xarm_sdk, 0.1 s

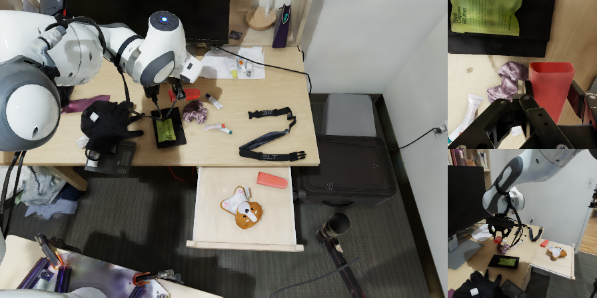R 699 -16 121, 12 10 -99, 81 57 16, 41. Camera 136 -326 928, 43 11 -89, 25 -97 0
arm.set_servo_cartesian([698.6, -15.7, 120.8, 171.0, -0.4, 125.0])
arm.set_gripper_position(399)

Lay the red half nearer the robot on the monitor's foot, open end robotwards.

arm.set_servo_cartesian([731.1, -2.2, 114.5, 169.2, 4.4, 138.9])
arm.set_gripper_position(20)
